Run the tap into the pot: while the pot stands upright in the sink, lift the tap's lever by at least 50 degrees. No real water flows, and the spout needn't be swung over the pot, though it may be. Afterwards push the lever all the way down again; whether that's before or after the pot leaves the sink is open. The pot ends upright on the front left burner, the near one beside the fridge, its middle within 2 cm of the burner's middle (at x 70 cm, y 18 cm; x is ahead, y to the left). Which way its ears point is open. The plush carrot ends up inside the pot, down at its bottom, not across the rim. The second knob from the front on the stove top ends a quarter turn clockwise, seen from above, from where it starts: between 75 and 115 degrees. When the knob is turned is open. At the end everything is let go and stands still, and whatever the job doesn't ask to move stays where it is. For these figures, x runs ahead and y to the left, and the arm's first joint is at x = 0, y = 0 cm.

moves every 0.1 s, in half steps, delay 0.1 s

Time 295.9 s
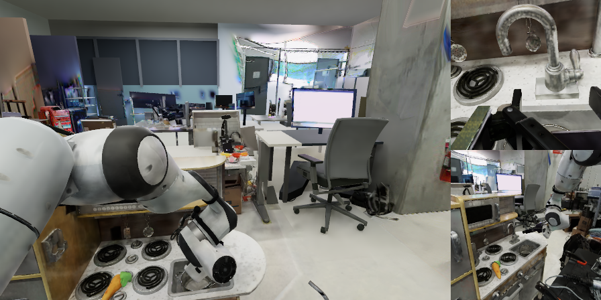C516 R475649443471542586596516524070e451529329

R480546581
R481542574
R482536564
R486528545
R489522537
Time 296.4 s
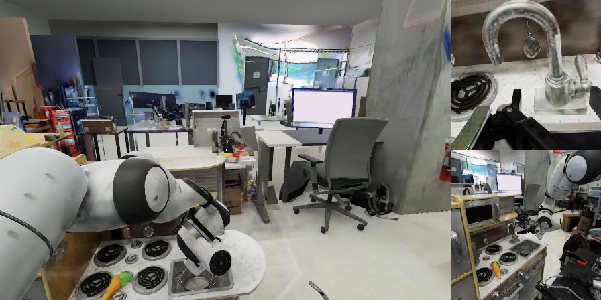C516 R472656456472542586596517523070e450542333

R490518533
R490516530
R489516528
R488516524
R486516523
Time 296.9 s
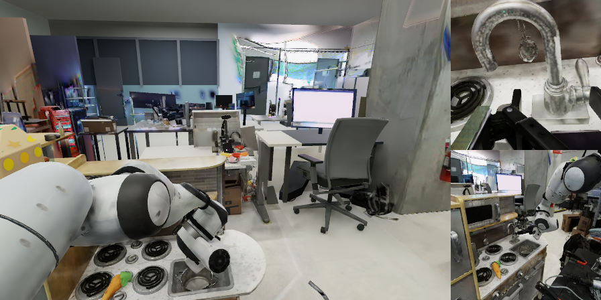C516 R472658461472541587596517523070e450549333

R486516523
R487514519497496497500
R487512513497496497500
R487510507497496497500
R490506504497494497500
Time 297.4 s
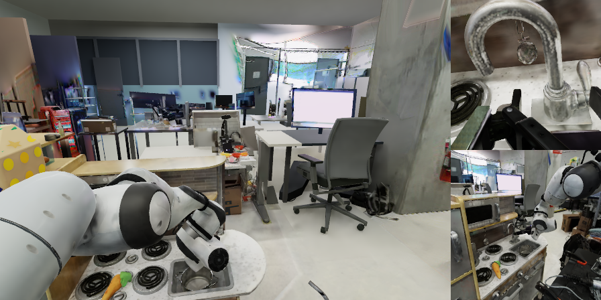C516 R471659464472541587596517522070e450553333

R492504503497494497500
R493504501497496497500
R494504500
R496504499
hold
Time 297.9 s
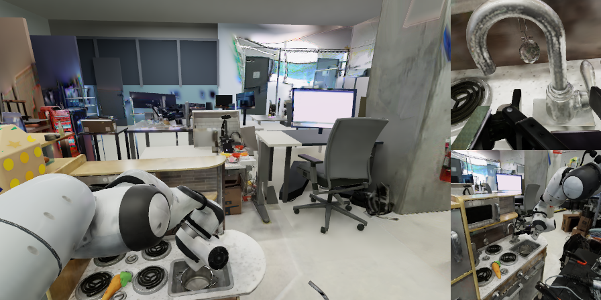C516 R470660464471543586596516524070e449554333

hold
hold
hold
hold
hold
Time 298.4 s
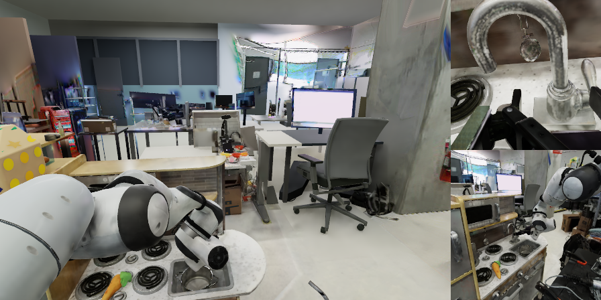C516 R470660464471543586596516524070e449556333

hold
R500500506e503508500
R502506521e504532499
R500512540e506566494
R499518555e508600489
R496522561e510622482
R494522555e511626477
R493516544e511608477
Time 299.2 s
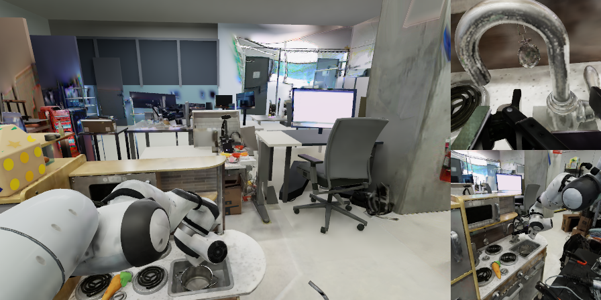C516 R469662471471545585596516524070e449564332

R497510528e511580480
R504504518
R511498511
R514494508
R514494505
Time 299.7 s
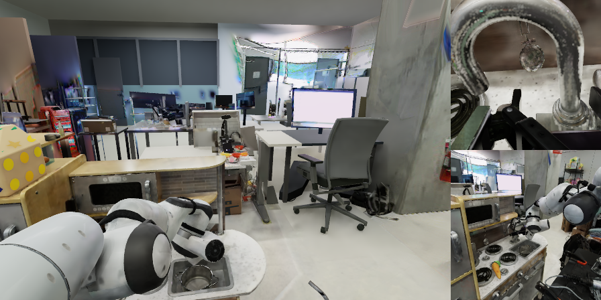C516 R467664474471544585596516525070e449574330

R511496506
R509498503
R504500501
hold
hold
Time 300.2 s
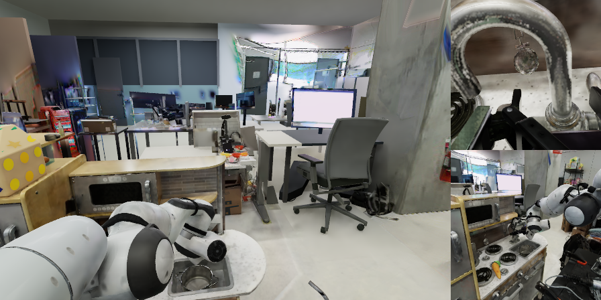C516 R469663475471543586596516524070e450575330

R499512496e500508497
R501532487e503522491
R504542482e504530490
R504536484e504526490
R503520491
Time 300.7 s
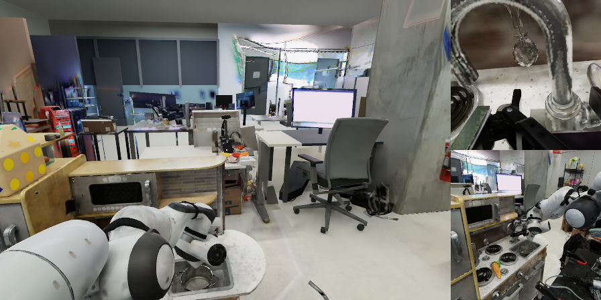C516 R469667473471543585596517524071e451578329

R501514496e501510496
R500514494
R500512494
R501512493
R500512492
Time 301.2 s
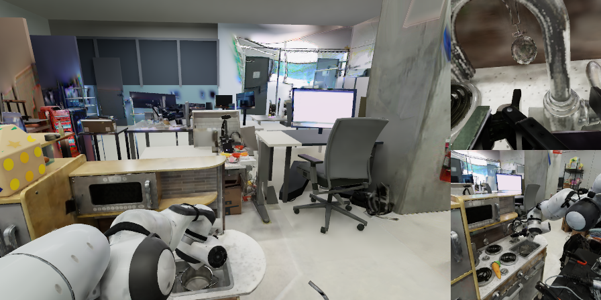C516 R469667473471543586596516524071e451579328

R500512492
R499512493
R496512493
R496512493
R496512493
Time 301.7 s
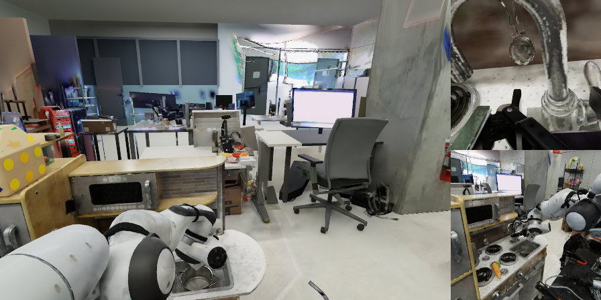C516 R470667473472542586596516523071e451579328

R496512493
R496512493
R498516487e499488504
R503524472e497464511
R505528455e496440518
